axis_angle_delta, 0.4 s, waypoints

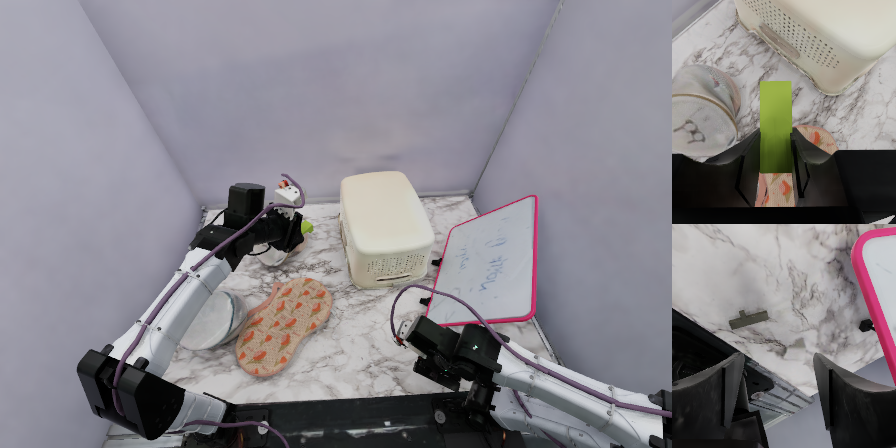R 107 -257 72, 30 -9 -95, 83 -46 31, 68. L 384 111 265, 60 -57 -56, -68 -73 1, 26. Camera -66 15 822, 65 -1 -76, -5 -100 -3

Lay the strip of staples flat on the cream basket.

right position: -1.1 1.1 -0.1; rotation: 0.59 0.68 0.44 14.3; gripper: 6.7
left position: 0.0 0.0 0.0; rotation: 0.35 0.94 -0.01 0.1; gripper: 0.0
